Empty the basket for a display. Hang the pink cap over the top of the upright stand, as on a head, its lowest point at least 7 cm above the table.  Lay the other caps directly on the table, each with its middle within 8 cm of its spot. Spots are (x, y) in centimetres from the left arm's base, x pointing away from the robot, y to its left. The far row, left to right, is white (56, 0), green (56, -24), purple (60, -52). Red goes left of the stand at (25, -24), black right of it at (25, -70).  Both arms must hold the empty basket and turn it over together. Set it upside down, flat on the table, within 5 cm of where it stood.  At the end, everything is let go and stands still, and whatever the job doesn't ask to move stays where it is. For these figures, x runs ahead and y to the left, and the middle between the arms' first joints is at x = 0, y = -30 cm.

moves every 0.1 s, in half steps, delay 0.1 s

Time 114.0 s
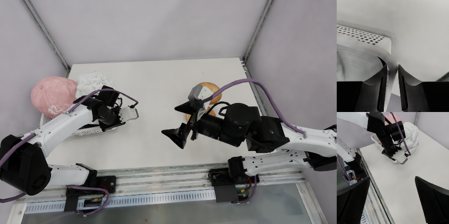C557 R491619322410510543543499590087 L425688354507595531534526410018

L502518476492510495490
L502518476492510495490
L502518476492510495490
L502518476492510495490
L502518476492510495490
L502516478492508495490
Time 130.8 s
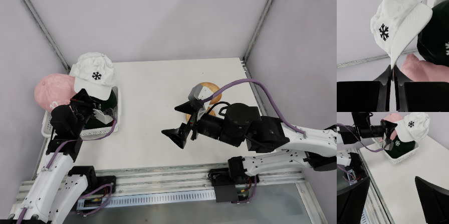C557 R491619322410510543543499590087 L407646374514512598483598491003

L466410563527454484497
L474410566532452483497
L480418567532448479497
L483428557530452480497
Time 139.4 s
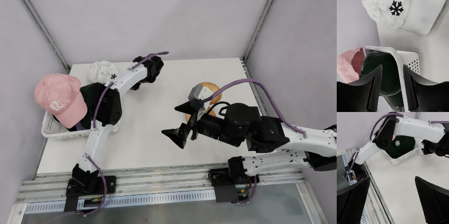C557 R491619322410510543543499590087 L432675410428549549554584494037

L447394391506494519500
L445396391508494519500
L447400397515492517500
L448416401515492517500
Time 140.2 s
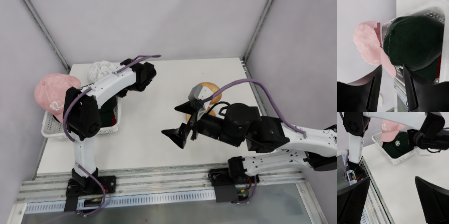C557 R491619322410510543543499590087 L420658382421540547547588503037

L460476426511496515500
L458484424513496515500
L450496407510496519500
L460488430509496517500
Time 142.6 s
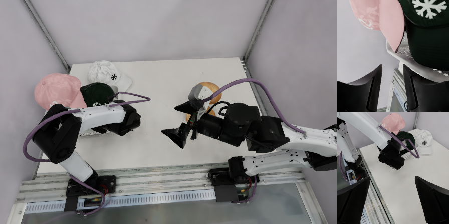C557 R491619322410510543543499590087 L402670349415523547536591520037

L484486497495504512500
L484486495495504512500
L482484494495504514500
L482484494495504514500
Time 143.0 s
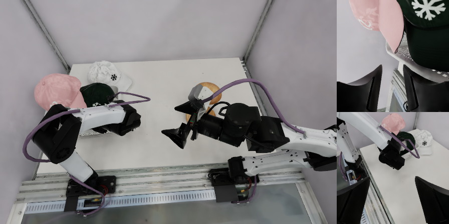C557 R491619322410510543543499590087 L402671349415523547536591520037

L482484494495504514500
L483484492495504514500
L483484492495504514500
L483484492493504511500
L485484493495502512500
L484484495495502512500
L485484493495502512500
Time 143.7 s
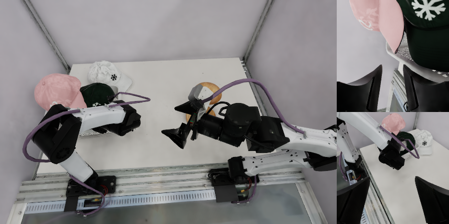C557 R491619322410510543543499590087 L402671349415523548536591520037

L485484493495502512500
L485484493495502512500
L483484492495502512500
L483484492495502512500
L485484493493502511500
L485484493493504511500
L485484493493504511500
L485484493495502512500
L485484493495502512500
L483484492495502512500
L485484493495502512500
L474492502493504511500
L463500511493506511500
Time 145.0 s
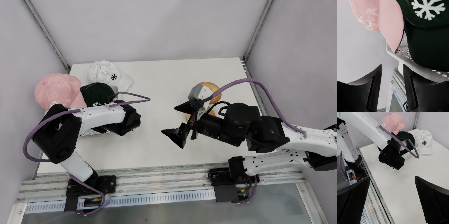C557 R491619322410510543543499590087 L402671349415523548536591520037

L454502518493506513500
L454498524495506516500
L459492531496508518500
L461492531496506518500
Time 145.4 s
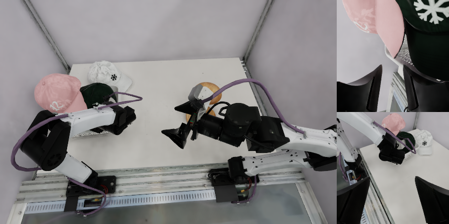C557 R491619322410510543543499590087 L397673351415524547536591519037

L462490527497506516500
L463486529497504516500
L460484527497504516500
L458482524497502514500
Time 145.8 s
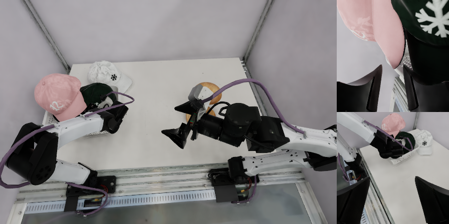C557 R491619322410510543543499590087 L391674354416523549535592517037

L468482517499502512500
L481484514499502508500
L491490509497502506500
L492498503
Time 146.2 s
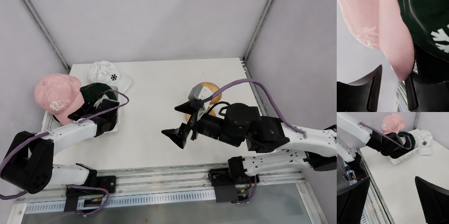C557 R491619322410510543543499590087 L387672358415518550531594518037

L490502499497502506462
L490504499497502508462
L490504499499502508475
L494508503496506506488
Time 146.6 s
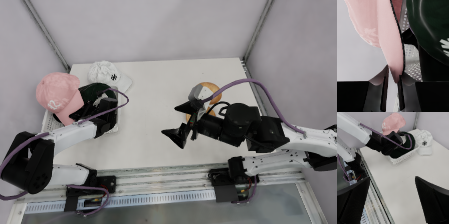C557 R491619322410510543543499590087 L386670358414514549527594521012

L496508504496508506489
L496508504494510505490
L496508504493510507490
L494504503493510507490
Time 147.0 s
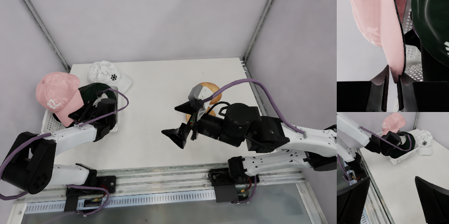C557 R491619322410510543543499590087 L386670358413510549524594523010

L494502501495510508490
L494500499495510508491
L484480501497512510491
L472458502499516512492
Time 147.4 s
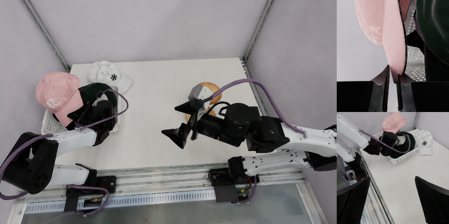C557 R491619322410510543543499590087 L385669358413506550522594525008

L464438499501518516492
L462428497502520520493
L466420497500520526495
L466414493499516530500
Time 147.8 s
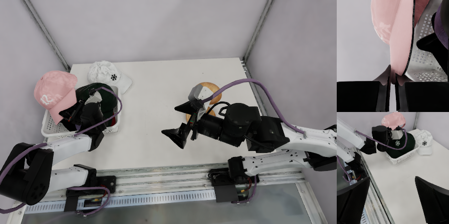C557 R491619322410510543543499590087 L380660356415501552518594529003

L462394501504512524500
L461380513506510519500
L472408518503510512497
L490436523501510508497
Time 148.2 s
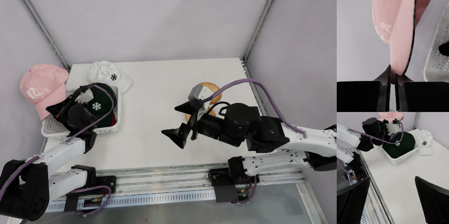C557 R491619322410510543543499590087 L373648355415492553510595530003

L502476520495512508497
L505492516494510505497
L503490512497510506497
L503488510500508504497
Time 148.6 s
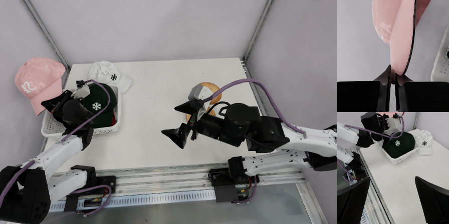C557 R491619322410510543543499590087 L372644356417492555509595529003

L503486510502508504497
L501486508502506504497
L501486508502506504497
L501486508502506502497
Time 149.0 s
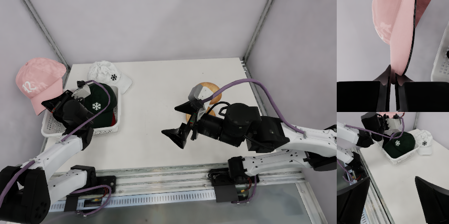C557 R491619322410510543543499590087 L372644357417492555509595528003

L501486508504506502497
L501486508504506502497
L501484508504506502497
L501484508504506502497
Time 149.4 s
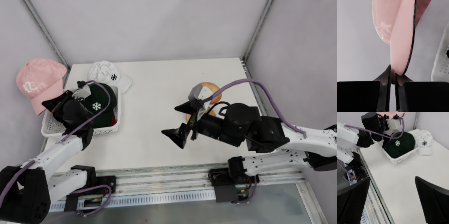C557 R491619322410510543543499590087 L372644357417492555509596527003

L501484508504506502497
L501482508506506503497
L501482506506506503497
L501482506506506503497
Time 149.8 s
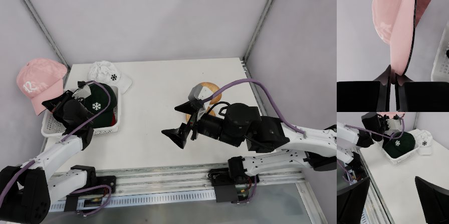C557 R491619322410510543543499590087 L372644357417492556509596527003

L500482504506504503497
L500482504506504503497
L500482502506504503497
L500484502506504503497
L500484502506504501497
L500484502506502501497
L500484502506502501497
L500482502508502501497
L500482502508502501497
L516474525506516504497
L532464551505528506497
L543458566503534508497
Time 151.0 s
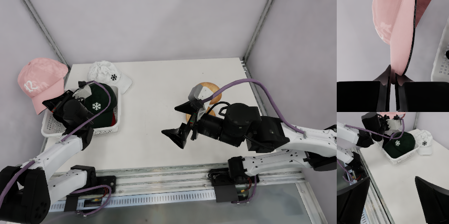C557 R491619322410510543543499590087 L373644358419492558509596526003

L556454577503540508497
L565458582501544510497
L566460576499544510497
L570460574499544512497
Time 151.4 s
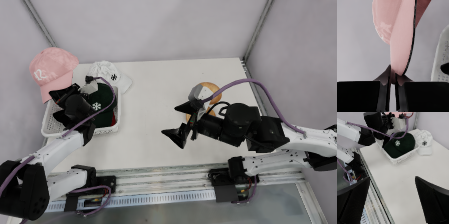C557 R491619322410510543543499590087 L379640368429490570511596525003

L574460573501546512497
L574460569501544512497
L581460567503544512497
L585458565503544510497
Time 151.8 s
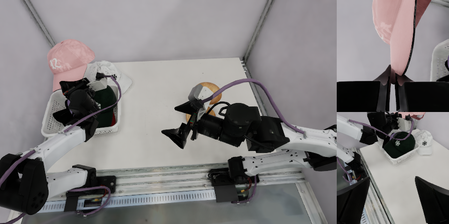C557 R491619322410510543543499590087 L388637377444489582511597520003

L583456559505544510497
L588456556505544510497
L590456552505544510497
L590456550505544510497
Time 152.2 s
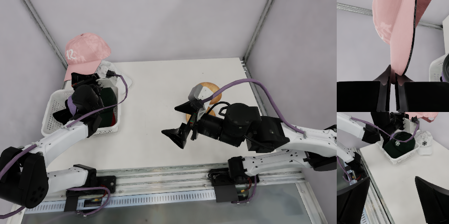C557 R491619322410510543543499590087 L401634387464489592511598516003

L594456546507544511497
L597456542507544511497
L595456538507542509497
L600454533509544509497
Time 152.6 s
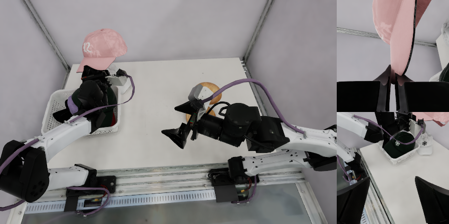C557 R491619322410510543543499590087 L412631393480489597510599513003

L602452529509544509497
L600454525509544509497
L605454521511544509497
L605454517511544509497
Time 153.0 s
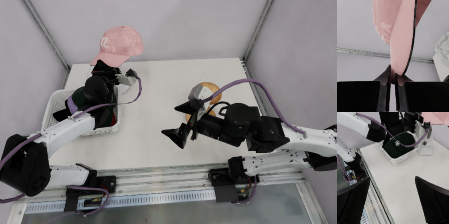C557 R491619322410510543543499590087 L425629398500489599509599511003

L601454513511542509497
L606452509511544507497
L606450505513544507497
L602452501513542507497
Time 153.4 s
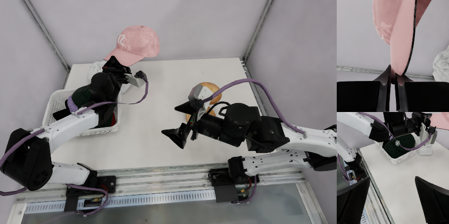C557 R491619322410510543543499590087 L439627401519489598507599509003

L605454495513542507497
L607454491513544507497
L603452489514542505497
L604452485514542505497
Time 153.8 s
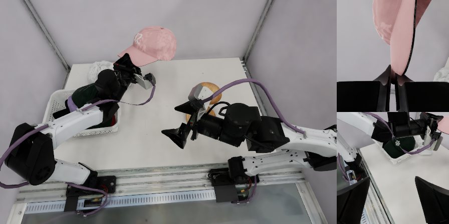C557 R491619322410510543543499590087 L454625401538490592505599509003

L604454479514544505497
L598456476516542505497
L601456470516544505497
L601456468516544505497
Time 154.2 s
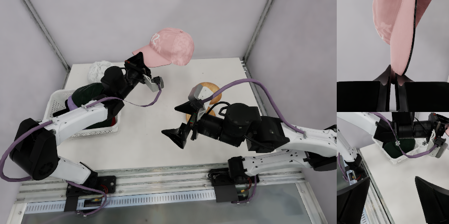C557 R491619322410510543543499590087 L468623400555490583504599509003

L597456466516542503497
L598454460516542503497
L596458454516542503497
L590458454516542501497
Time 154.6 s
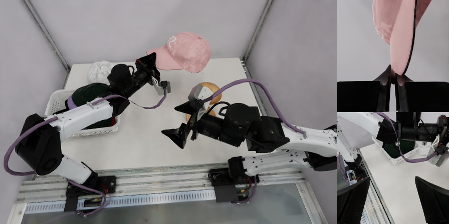C557 R491619322410510543543499590087 L482621396571491570503599510003

L591458450516542501497
L587460449516542501497
L581462449516540501497
L560464457514530499497
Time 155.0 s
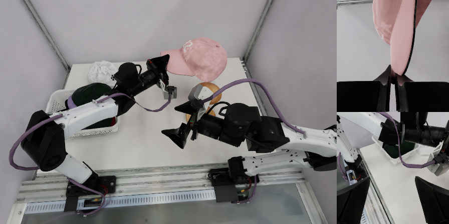C557 R491619322410510543543499590087 L495620391583491555503599512003

L550466460514526499497
L541466465512522499497
L539466467512522497497
L535468469512520497497
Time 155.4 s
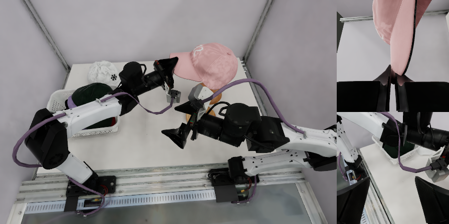C557 R491619322410510543543499590087 L502619386589492545503599513003

L531470470512518497497
L526470474512514497497
L524466476512514497497
L522466478512512497497
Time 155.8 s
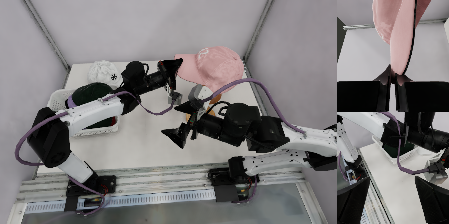C557 R491619322410510543543499590087 L506619383592492538503599513003

L522468478512512497497
L520472480510510497497
L515474483510508495497
L511474487508506495497
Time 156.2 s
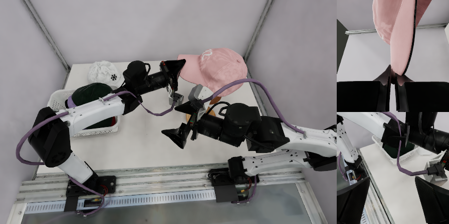C557 R491619322410510543543499590087 L508618382594492534503599514003

L507472491510504495497
L505470490510504495497
L505468490510504495497
L505468490510502495497
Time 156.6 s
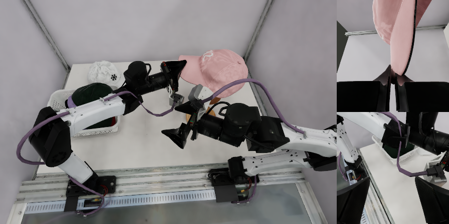C557 R491619322410510543543499590087 L509619381594492533503599514003

L505470492510502495497
L503470492510502495497
L503470492510502495497
L503470492510502495497
L503470492510502495497
L503470492508502495497
L503472492508502495497
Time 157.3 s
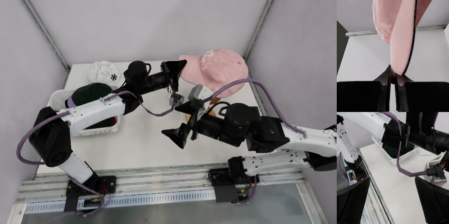C557 R491619322410510543543499590087 L509618381594492533503599514003

L503476492506502495497
L503482494506502495497
L503482494506502495497
L503482494506502495497
L503482494506502497497
L503484494506502497497
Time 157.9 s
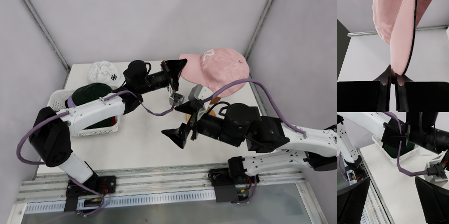C557 R491619322410510543543499590087 L509617381594491533504599515003

L500484496504502496497
L500486496
L500486498
L500486498
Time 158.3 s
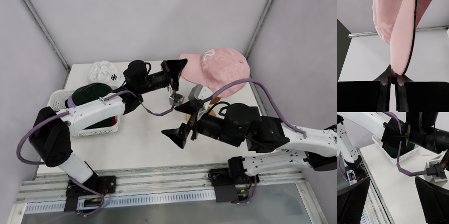C557 R491619322410510543543499590087 L509617381594491532504599516003

L500486498504500496497
L500486498
L500486498
L506516503
L512546505500500496497
L515574507
L515604507494500497497
L508586505494500497497
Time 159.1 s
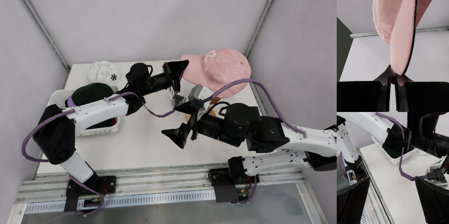C557 R491619322410510543543499590087 L511621381594489531506598518003

L487576507496498496497
L469564509499498494497
L463554509499498492497
L455568514496500496497
